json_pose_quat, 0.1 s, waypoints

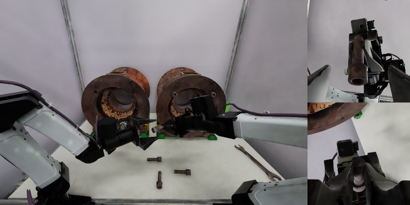R 235 -50 201, 64 63 -44, -34 -28 -90, 13. L 208 -2 198, 63 -78 0, 20 16 97, 73. Camera -238 -42 500, 93 8 -37, 9 -100 0
{"right": {"position": [0.235, -0.050, 0.201], "rotation": [0.491, -0.776, 0.344, -0.197], "gripper": 0.013}, "left": {"position": [0.208, -0.002, 0.198], "rotation": [0.692, 0.629, 0.322, 0.148], "gripper": 0.073}}

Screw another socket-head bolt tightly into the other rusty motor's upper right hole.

{"right": {"rotation": [0.490, -0.776, 0.343, -0.198], "gripper": 0.000}, "left": {"rotation": [0.693, 0.630, 0.319, 0.145], "gripper": 0.033}}
